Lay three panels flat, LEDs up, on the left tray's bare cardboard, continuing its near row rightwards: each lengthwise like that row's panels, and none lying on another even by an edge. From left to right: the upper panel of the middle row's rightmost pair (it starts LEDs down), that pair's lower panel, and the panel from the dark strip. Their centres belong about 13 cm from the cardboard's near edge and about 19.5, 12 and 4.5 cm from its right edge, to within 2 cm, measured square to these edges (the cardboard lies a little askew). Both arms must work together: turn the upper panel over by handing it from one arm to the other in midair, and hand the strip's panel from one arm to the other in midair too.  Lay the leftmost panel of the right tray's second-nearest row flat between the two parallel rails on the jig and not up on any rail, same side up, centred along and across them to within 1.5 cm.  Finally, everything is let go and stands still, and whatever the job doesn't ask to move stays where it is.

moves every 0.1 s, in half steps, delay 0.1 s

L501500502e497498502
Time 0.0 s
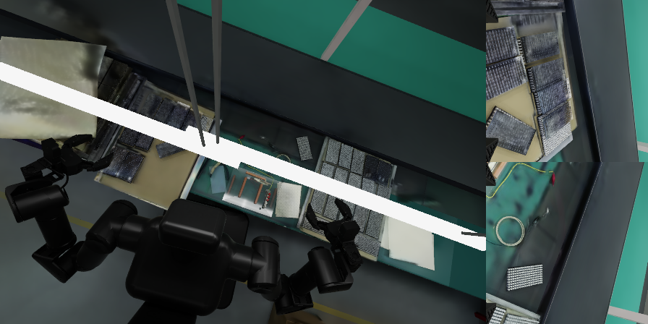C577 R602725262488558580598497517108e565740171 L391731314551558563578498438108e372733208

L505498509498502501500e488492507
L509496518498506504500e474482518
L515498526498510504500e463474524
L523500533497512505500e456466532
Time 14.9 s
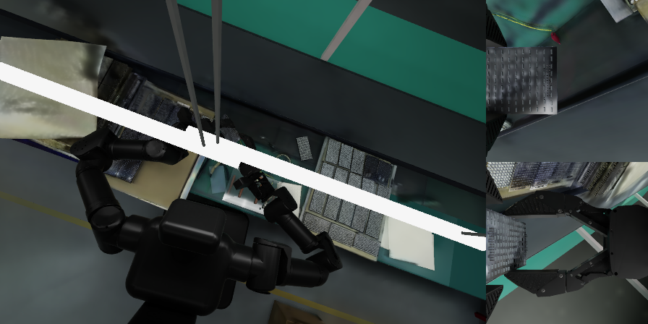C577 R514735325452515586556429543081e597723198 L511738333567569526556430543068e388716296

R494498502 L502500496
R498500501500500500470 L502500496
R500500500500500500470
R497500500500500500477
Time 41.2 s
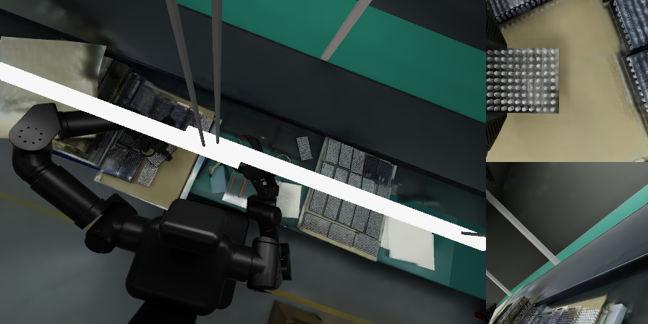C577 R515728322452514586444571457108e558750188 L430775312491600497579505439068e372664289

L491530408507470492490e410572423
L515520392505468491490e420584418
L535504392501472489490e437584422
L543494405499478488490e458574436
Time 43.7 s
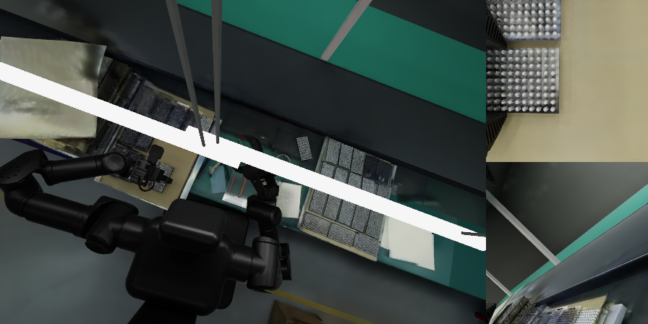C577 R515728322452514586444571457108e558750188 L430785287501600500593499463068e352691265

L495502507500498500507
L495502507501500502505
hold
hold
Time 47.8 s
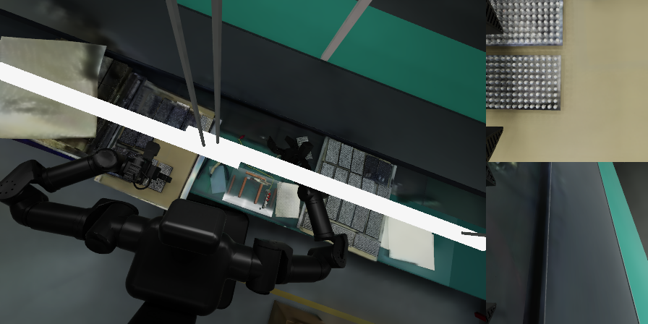C577 R578774340467551579593531519108e601716205 L429777288500600500593500463092e351697258

R677554450476494450500e525446503
R663538449477498457500e521452501
R635524452480500468500e516462500
R600510462486502478500e510474500
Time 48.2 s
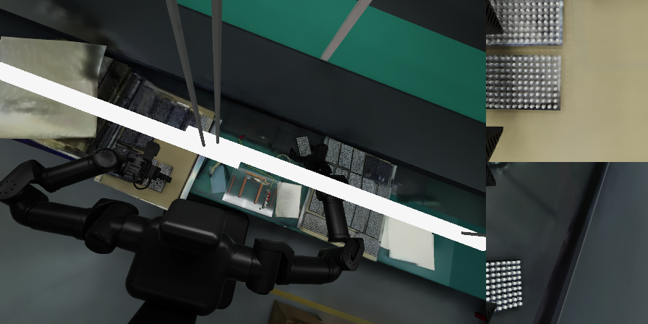C577 R610784330483571568598505519108e606707206 L429777288500600500593500463092e351697258

R563504476490502487500e504484499
R524500492e503494500
R506498501
hold
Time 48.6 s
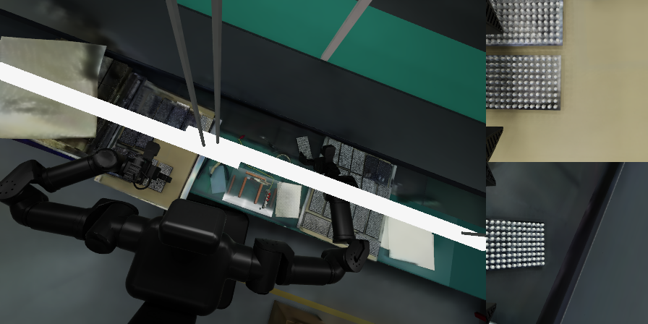C577 R618784327488575565598500519108e606705207 L429777288500600500593500463092e351697258

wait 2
R499504508493500498490
R496508518485500497490
R491504530486500498484
R492502532489500499488
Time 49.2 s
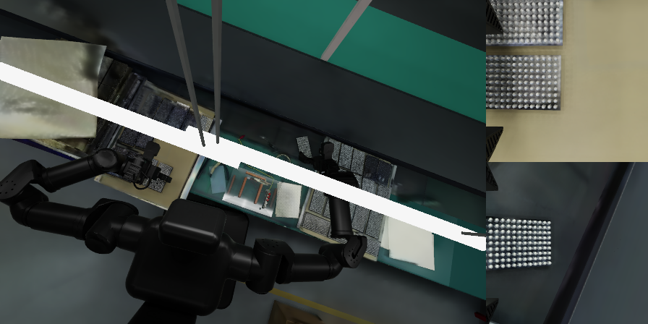C577 R618786329489581558598500518097e605707212 L429777288500600500593500463092e351697258

R494510525490500497488
R493514521492500499492
R494518515493500501493
R497520512
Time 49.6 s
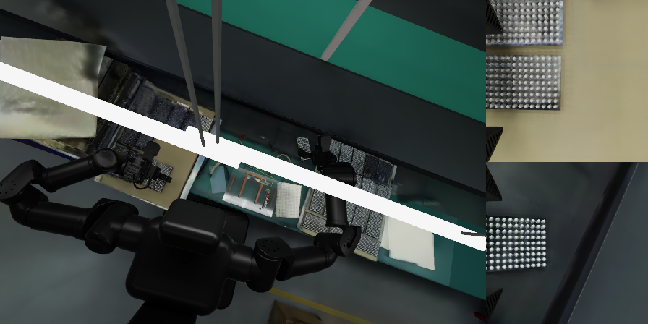C577 R617790332490585552598500518084e603711220 L429777288500600500593500463092e351697258

R496522508497500500500
R495526504
R497520502
R498518501
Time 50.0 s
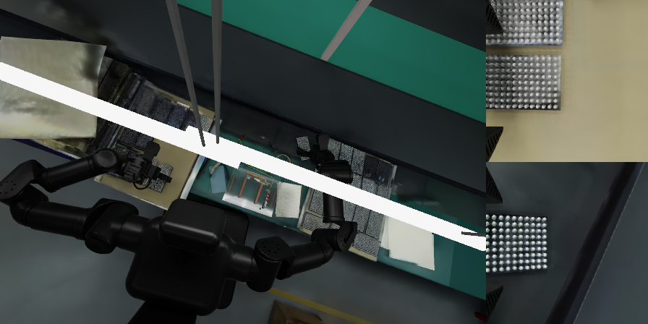C577 R617794333491586551598500518082e601713223 L429777288500600500593500463092e351697258

R498512501
R497510500
R497506500500498500469
R497504500500500500469
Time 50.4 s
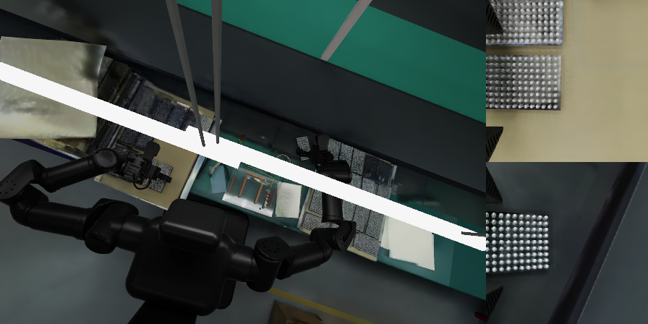C577 R617795333491586551598500519076e601713223 L429777288500600500593500463092e351697258

R497502500500500500476
R497502500500500500485
R497502500500500500485
R497502500500500500485
R497490500
R497478500
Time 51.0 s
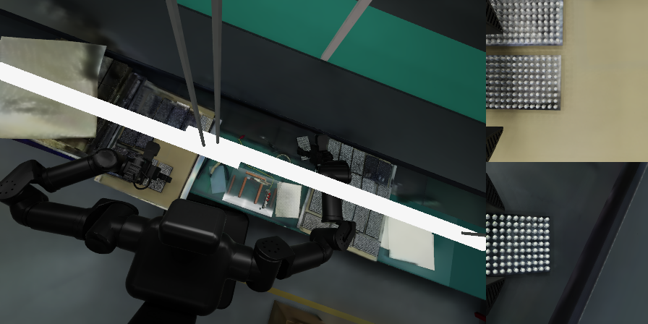C577 R616795333491586550598500519067e601713223 L429777288500600500593500463092e351697258

R501478502
R503474500
R504470502
R504476502
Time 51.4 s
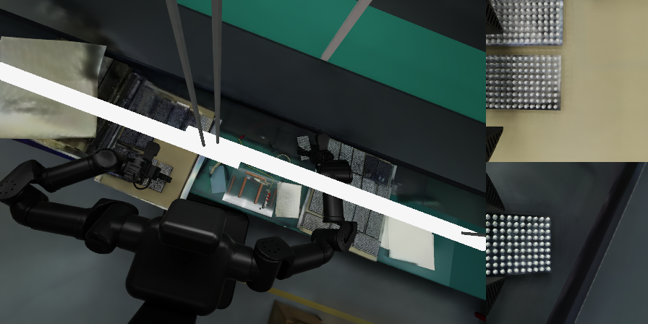C577 R616792333491586550598500519067e602712222 L429777288500600500593500463092e351697258

R504474502
R502468503
R505472506
R505472506
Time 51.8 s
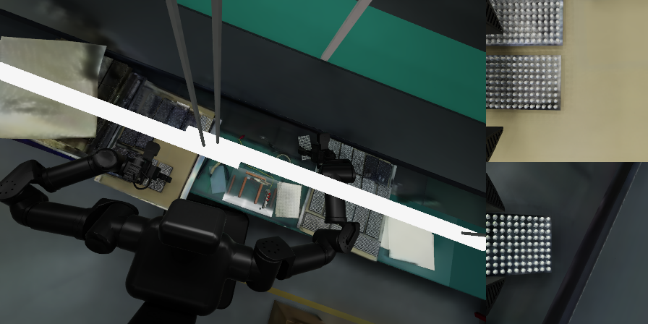C577 R616788333490586550598500519067e603710222 L429777288500600500593500463092e351697258

R504468502
R507472505
R507472505
R504468502
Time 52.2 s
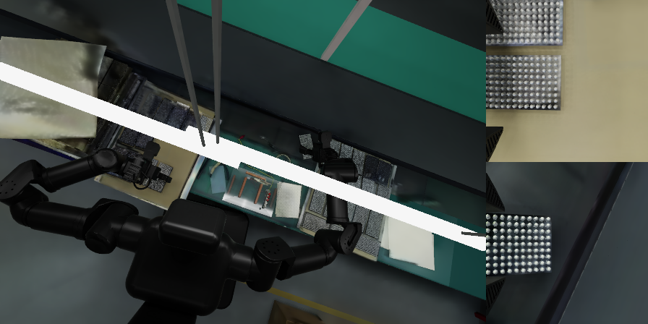C577 R616784332490586550598500519067e603709222 L429777288500600500593500463092e351697258

R507470505
R508482507
R502494503
R504494502
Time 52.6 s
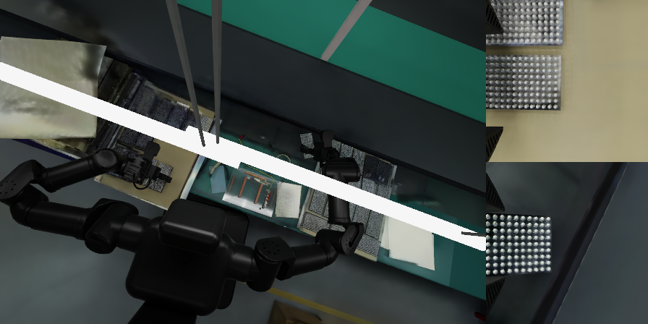C577 R616781333491586550598500519067e604708221 L429777288500600500593500463092e351697258

R504494502
R502494503
R502496503
R503496500
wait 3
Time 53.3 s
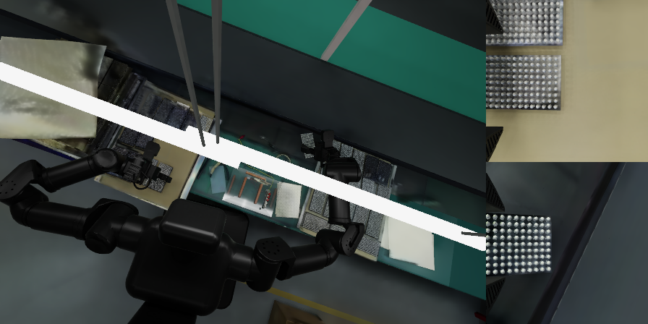C577 R617780333491586551598500518067e604707222 L429777288500600500593500463092e351697258

hold
R491500505e500502503
R473500514502496499490e497504505
R444498523503494498490e495508509
R413496532505492496490e493512513
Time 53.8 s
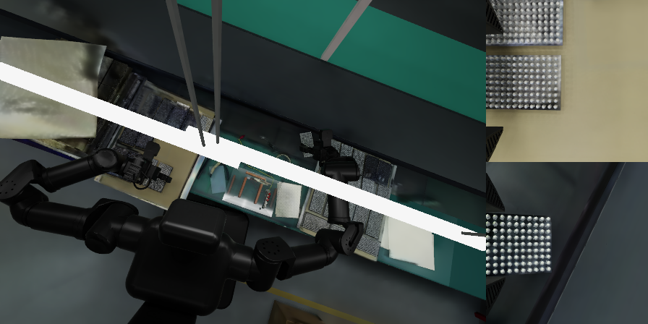C577 R610780336492585552598497520067e603709223 L429777288500600500593500463092e351697258

R387492538508488494490e488516517
R366488536511486494490e488518520
R348482530511484494490e484518522
R338476520509482493490e482520529
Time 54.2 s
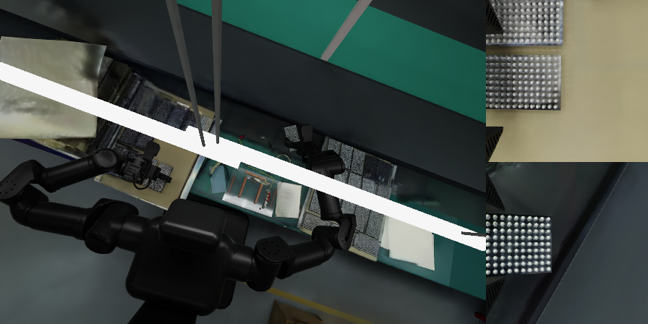C577 R587778343492582557596492527067e601712226 L429777288500600500593500463092e351697258

R328466510511480491490e481520530
R325460497514480492490e479520532
R330454483514478492490e478518530
R340452470514478492490e478516530
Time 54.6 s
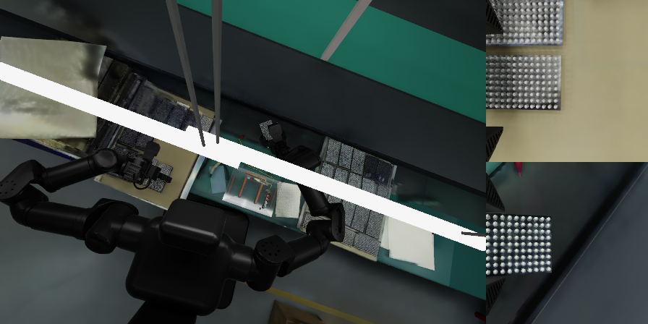C577 R554770342489577562591482538067e597715232 L429777288500600500593500463092e351697258

R352446463515480490490e478516530
R366448455515480490490e479514529
R382450453515480493490e480512526
R403454454515482493490e483510521
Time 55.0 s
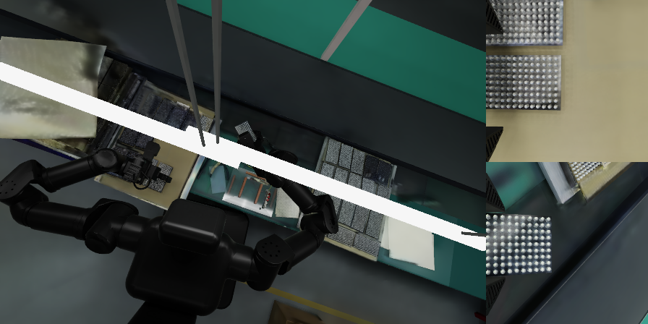C577 R527759334486571569584472546067e593718237 L429777288500600500593500463092e351697258

R425460460512486493490e485508520
R444470468509488495490e487504515
R466482483506492498490e493502508
R487494493e498502504
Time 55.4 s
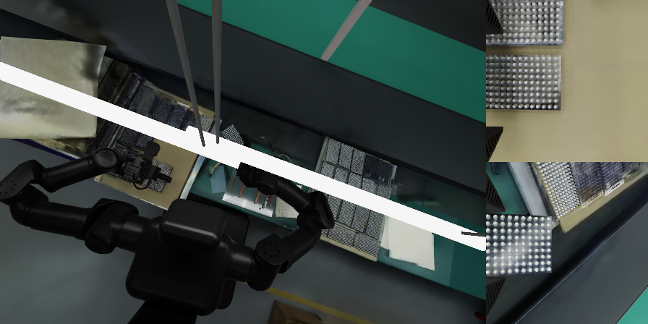C577 R516753328483566573579466550067e591719239 L429777288500600500593500463092e351697258

R496500498
hold
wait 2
L499498506501498502500e501492507
L495496519502494503500e501484514
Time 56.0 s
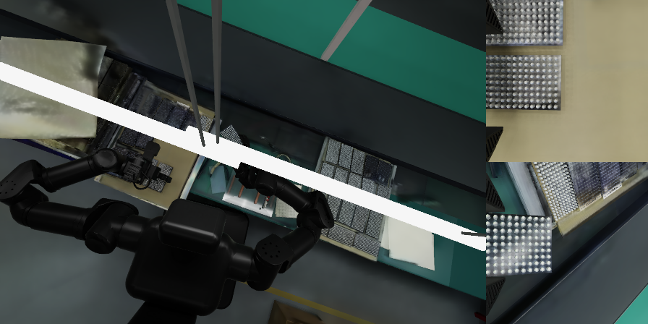C577 R515753328483566573579465550067e591719240 L429777288500600500593500464092e351696259

L490492536505488506500e503476520
L486490554507484509500e507470528
L487484571510480510500e510462538
L491478589515476509500e515458545
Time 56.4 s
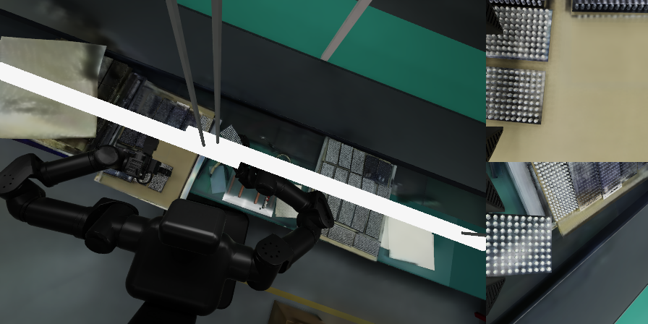C577 R515753328482566573579465551067e591719240 L427774300494600506597508477092e353689266

L502472597519474508500e523456553
L517466603521474507500e531456562
L537462606520474502500e541462569
L559460604520474497500e551468575
